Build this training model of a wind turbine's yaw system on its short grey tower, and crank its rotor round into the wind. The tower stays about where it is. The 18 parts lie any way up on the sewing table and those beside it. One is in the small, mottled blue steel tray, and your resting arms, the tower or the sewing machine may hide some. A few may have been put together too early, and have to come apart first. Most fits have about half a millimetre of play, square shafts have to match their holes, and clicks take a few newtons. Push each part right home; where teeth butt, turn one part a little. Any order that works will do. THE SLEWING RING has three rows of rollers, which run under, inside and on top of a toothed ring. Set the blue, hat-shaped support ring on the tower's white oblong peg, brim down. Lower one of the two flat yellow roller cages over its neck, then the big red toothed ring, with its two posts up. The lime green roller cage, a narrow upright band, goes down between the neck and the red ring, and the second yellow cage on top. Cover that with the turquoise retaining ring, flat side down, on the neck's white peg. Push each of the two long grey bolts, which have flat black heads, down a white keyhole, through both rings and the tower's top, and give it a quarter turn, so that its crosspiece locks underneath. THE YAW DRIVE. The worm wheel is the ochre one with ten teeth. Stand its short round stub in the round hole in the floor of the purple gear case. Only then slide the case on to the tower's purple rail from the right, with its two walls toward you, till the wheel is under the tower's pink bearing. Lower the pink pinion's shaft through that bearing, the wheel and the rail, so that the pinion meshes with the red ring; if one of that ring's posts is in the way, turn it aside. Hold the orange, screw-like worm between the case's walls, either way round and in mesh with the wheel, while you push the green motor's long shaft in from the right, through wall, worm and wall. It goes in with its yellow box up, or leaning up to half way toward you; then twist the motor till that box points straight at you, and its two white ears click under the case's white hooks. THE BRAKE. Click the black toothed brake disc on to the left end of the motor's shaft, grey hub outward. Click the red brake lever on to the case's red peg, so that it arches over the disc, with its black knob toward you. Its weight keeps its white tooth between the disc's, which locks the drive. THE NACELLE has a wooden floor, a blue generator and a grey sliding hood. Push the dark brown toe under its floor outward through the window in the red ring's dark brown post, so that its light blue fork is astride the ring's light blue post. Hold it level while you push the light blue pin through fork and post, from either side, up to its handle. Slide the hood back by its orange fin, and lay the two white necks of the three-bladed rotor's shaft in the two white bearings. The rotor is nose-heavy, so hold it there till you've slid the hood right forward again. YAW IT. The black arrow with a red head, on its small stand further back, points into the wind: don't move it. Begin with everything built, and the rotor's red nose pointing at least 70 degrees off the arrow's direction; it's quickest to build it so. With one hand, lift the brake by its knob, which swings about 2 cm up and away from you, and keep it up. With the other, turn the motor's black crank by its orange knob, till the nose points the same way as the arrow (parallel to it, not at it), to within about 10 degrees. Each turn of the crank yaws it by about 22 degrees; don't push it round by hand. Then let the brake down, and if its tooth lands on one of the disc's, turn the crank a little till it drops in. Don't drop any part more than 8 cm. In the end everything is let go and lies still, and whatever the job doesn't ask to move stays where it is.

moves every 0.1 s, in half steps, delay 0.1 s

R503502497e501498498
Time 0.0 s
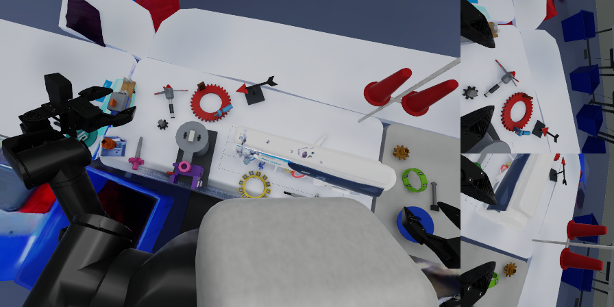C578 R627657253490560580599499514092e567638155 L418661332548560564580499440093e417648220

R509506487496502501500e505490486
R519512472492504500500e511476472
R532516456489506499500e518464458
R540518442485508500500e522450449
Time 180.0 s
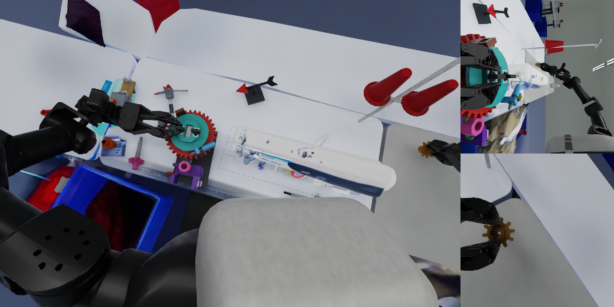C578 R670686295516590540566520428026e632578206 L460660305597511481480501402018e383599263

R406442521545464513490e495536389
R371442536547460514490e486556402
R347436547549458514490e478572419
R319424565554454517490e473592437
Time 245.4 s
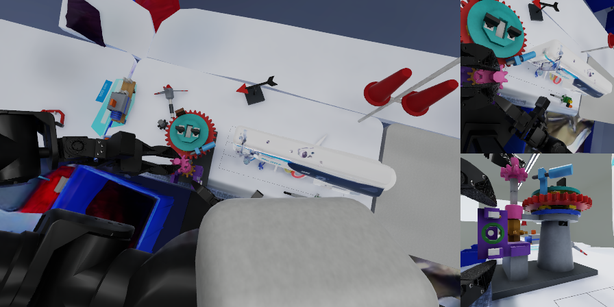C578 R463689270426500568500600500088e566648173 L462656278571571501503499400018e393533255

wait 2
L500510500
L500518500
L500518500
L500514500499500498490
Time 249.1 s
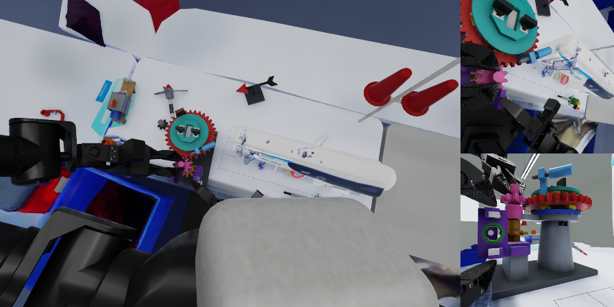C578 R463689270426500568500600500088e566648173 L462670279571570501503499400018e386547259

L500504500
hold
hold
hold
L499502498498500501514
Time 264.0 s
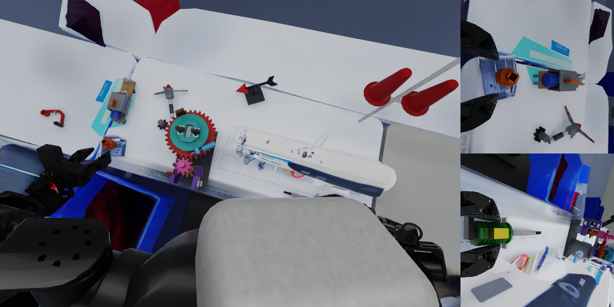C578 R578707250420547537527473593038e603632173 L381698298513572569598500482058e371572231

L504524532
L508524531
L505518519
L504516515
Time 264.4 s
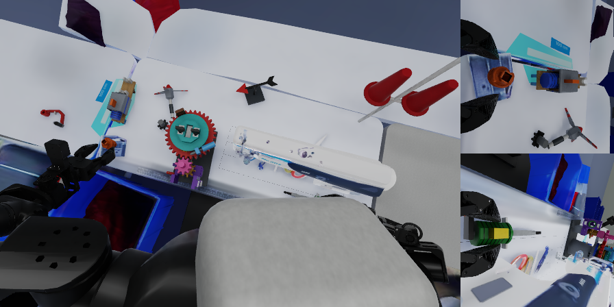C578 R578707250420547537527473593038e603632173 L382702303513571569598499482059e371576235

L504514514
L504510514
L503508510
L502506508
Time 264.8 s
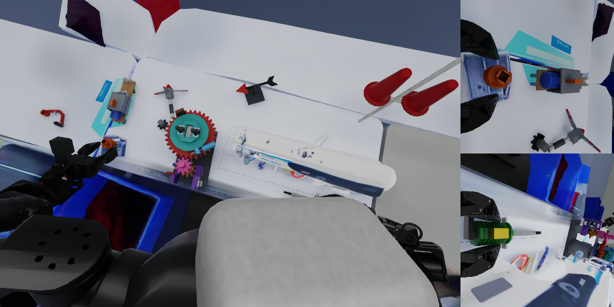C578 R578707250420547537527473593038e603632173 L382705306513572569598500482059e372579237

L502506508
L501506510
L503506510
L502504508
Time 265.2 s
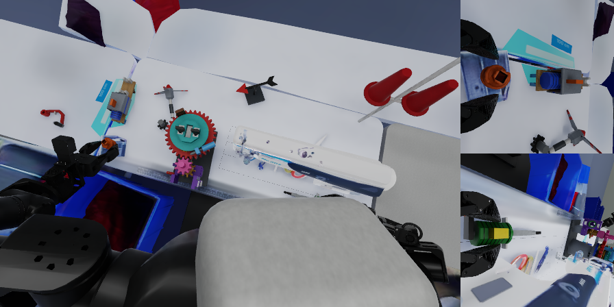C578 R578707250420547537527473593038e603632173 L383707307513572569598500482059e372580239

L501502504500500500467
L501500502500500500467
L501498502502500499474
L501498502502500499487
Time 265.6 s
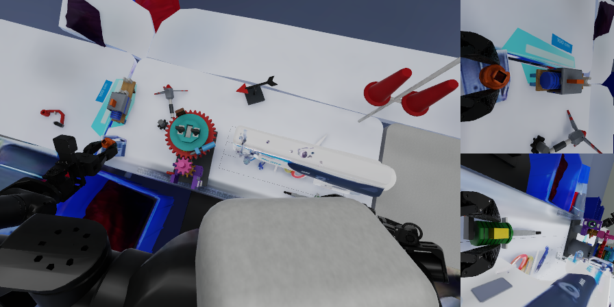C578 R578707250420547537527473593038e603632173 L383707308513571569598500482040e372581239

L500500500500500500487
L500500500500500500487
hold
hold
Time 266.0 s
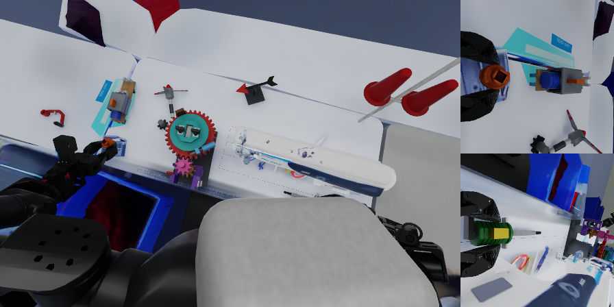C578 R578707250420547537527473593038e603632173 L383707308513571569598500482040e372580238

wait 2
L499484502e499486488
L498450507499498498490e496456460
L499416513e496434439
L502418516e500442446
L504454514e501472473
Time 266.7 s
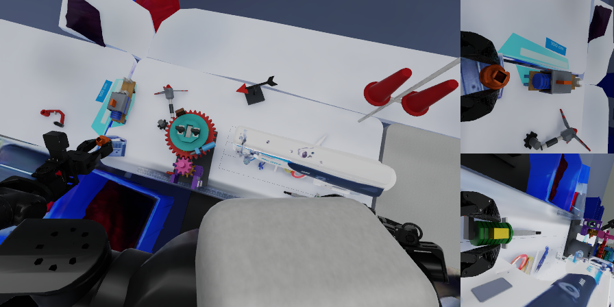C578 R578707250420547537527473593038e603632173 L382697308513572568598499483040e371573232

L503488505
hold
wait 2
L511502495499504496490e501500502
L533510477493506489490e500496508
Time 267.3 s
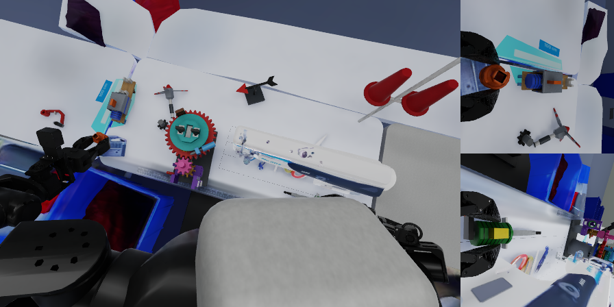C578 R578707250420547537527473593038e603632173 L383694309514571569598498482040e371570230

L560520453484508479490e502492516
L591524428477510469490e502490522
L612522408473510460490e504490530
L628514391469508452490e505492534
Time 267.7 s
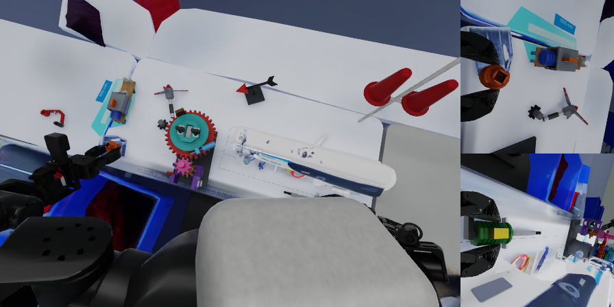C578 R578707250420547537527473593038e603632173 L397697298531575559595478478040e372568233

L638502381465506447490e506494538
L639484376464502443490e506498538
L632468380466498443490e505502536
L618458390469494446490e505508534
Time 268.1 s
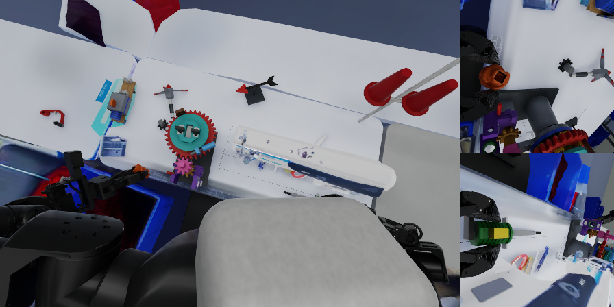C578 R578707250420547537527473593038e603632173 L424695276561568541578439485040e373567240

L601450405470490450490e504510530
L582448420474488457490e505510526
L565452439478488464490e503510520
L544462457485490473490e502510514
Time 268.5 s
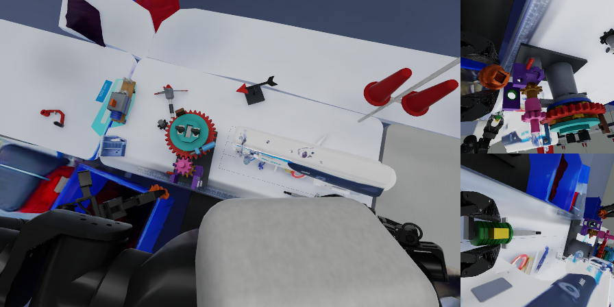C578 R578707250420547537527473593038e603632173 L443685258579551535553415504040e374569245

L525478477490494484490e502506508
L510492489495498495490e501502504
L503498497
hold
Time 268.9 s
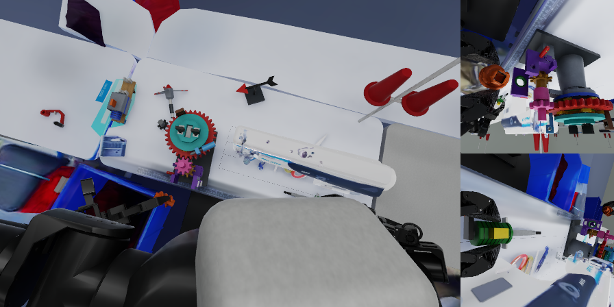C578 R578707250420547537527473593038e603632173 L448681254582545535545411511040e374570247

hold
hold
L508506500497498495490e498516501
L529522501489490480490e496556501
L549540506478476464490e497598495
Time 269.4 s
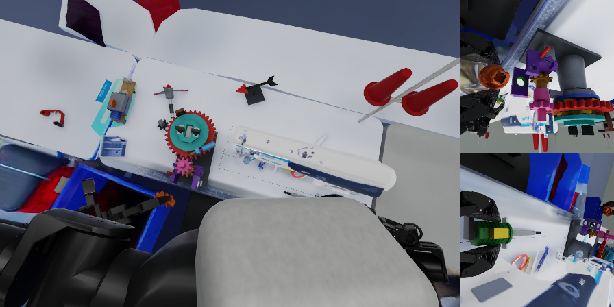C578 R578707250420547537527473593038e603632173 L449682254583544536541410514040e374573246

L558544516476466455490e502620483
L548538526479462458490e505610472
L529526523486472473490e506574476
L511512511495488489490e502532485
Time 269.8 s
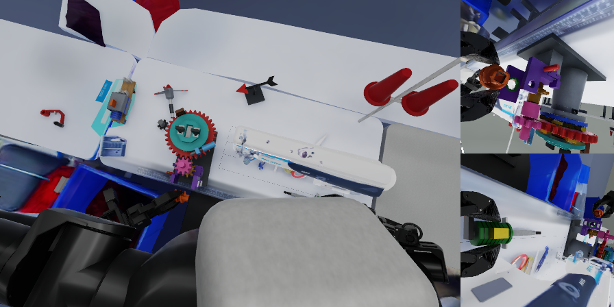C578 R578707250420547537527473593038e603632173 L458689258583527549510407534040e374592244

L501504504
hold
hold
hold
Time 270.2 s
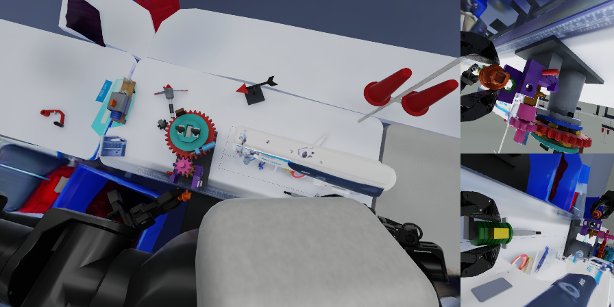C578 R578707250420547537527473593038e603632173 L459690259582525551506407535040e374595242

L500502508
L501502518
L500500523
L501498520
L502498514
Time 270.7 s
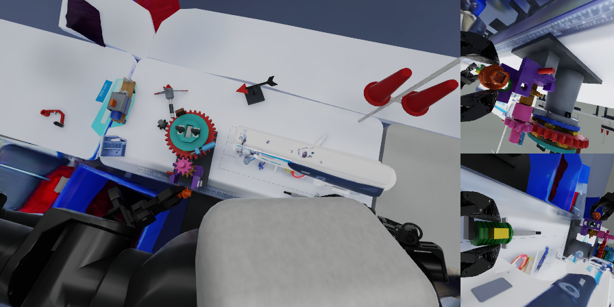C578 R578707250420547537527473593038e603632173 L459690262582525551506407536040e374595243

L501498510
L502498506
L501500504
L503500503
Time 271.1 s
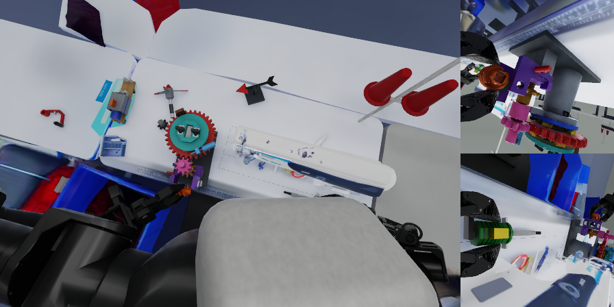C578 R578707250420547537527473593038e603632173 L459690263582525551506407536040e374594243

L505500503
L505498505
L504498507
L503498510
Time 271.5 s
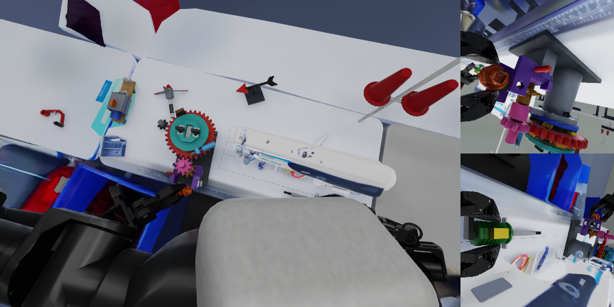C578 R578707250420547537527473593038e603632173 L460690263582526551507407536040e374595243

L503498510
L502498508
L502498508
L502500508
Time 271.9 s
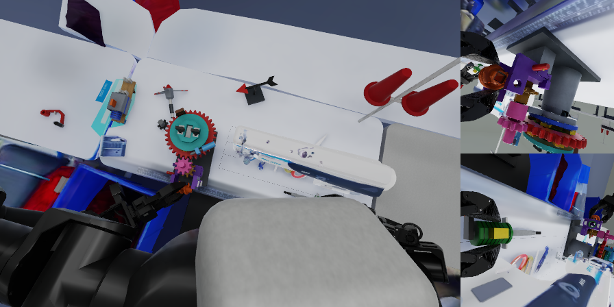C578 R578707250420547537527473593038e603632173 L460690265582525551507407536040e374594244

L503498510
L500498506
hold
hold
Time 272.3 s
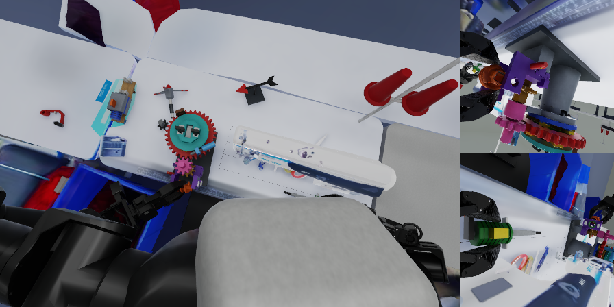C578 R578707250420547537527473593038e603632173 L460690266582525551507407536040e374594244

hold
L501500510
L502500514
L502500516
L501500510
L500500508
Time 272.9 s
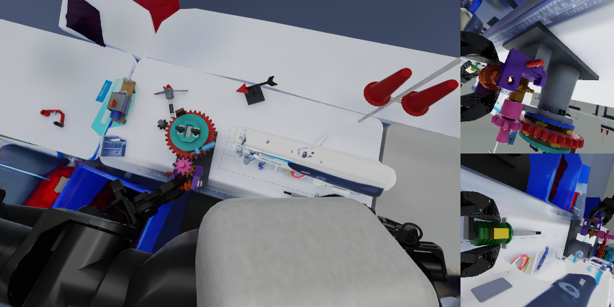C578 R578707250420547537527473593038e603632173 L461690268582525552506407536040e374594244

L500500508
L501500512
L501500510
L500502506492500502490
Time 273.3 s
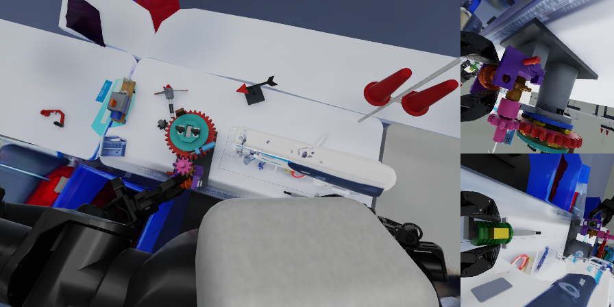C578 R578707250420547537527473593038e603632173 L461690270582525552506407536040e374594245

L499504504480500503490
L502500506486500502490
L502496506
hold
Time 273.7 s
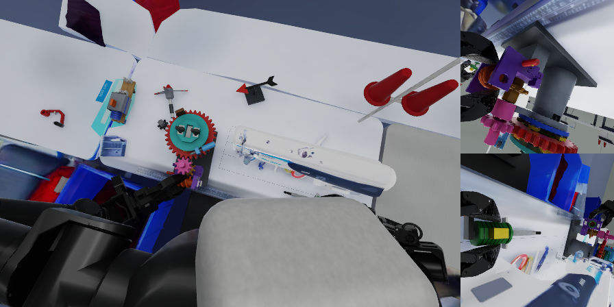C578 R578707250420547537527473593038e604631173 L461691270582531549507410544040e374591246

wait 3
R496492501498498501490e508492498
R484472500495496503490e524472489
R462448496488492509490e543448482
R435440482483488513490e552434484
